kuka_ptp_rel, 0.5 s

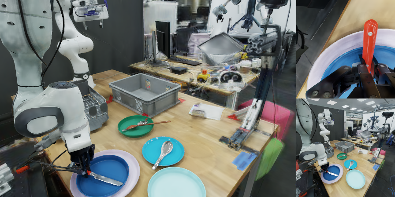R joints -1 26 1 -165 2 191 49, 308 -1 26, 0 0 -100, 79 62 0, 14. Camera 238 -531 540, 50 75 -43, 81 -58 -5

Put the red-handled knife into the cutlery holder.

PTP_REL {A1 -18.64, A2 -18.18, A3 26.32, A4 0.73, A5 17.38, A6 -22.46, A7 -5.41}
GRIP(0.0)
